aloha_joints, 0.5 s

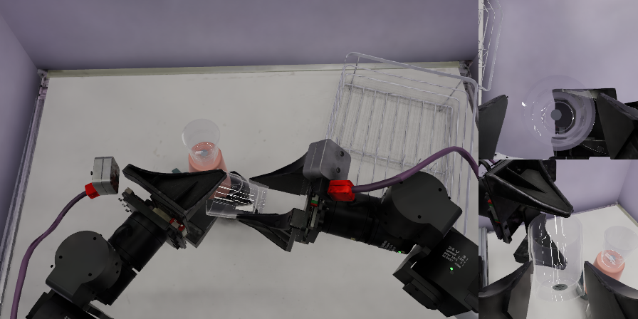R joints 44 71 71 0 -27 0, 234 34 403, 31 95 -2, 95 -31 0, 51. L joints -31 50 50 -2 7 -90, 255 86 390, 78 -62 -2, 2 -1 100, 87. Camera 34 55 929, 44 -1 -90, -3 -100 -1
[-0.541, 0.866, 0.867, -0.027, 0.119, -1.569, 0.98, 0.773, 1.244, 1.238, -0.007, -0.479, -0.004, 0.57]

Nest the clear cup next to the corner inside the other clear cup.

[-0.540, 0.868, 0.873, -0.022, 0.117, -1.564, 1.00, 0.773, 1.244, 1.238, -0.007, -0.479, -0.004, 0.11]
